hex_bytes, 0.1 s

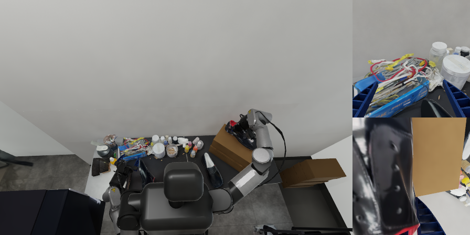R 422 1051 585, -20 96 18, -78 -4 -63, 9. L -318 1157 412, 24 26 93, 97 0 -25, 102. Camera 1352, 1 84 55, 100 -1 0

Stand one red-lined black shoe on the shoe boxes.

7F47F38197E57EC79BFFF800800800800800800000
